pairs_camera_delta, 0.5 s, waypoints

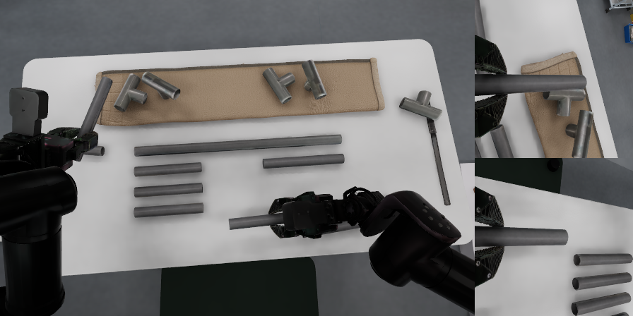R 87 148 765, -56 24 80, -11 -97 21, 26. L -353 -57 738, 6 -33 94, 98 19 1, 27. Camera 842, 3 -22 -97

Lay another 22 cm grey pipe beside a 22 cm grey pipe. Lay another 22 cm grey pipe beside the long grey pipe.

R: position x=+70 y=-29 z=+8 rotation rx=+0.0 ry=-0.2 rz=-1.5 grip=-26 | L: position x=+80 y=+20 z=-2 rotation rx=+1.1 ry=+1.2 rz=+11.4 grip=-27
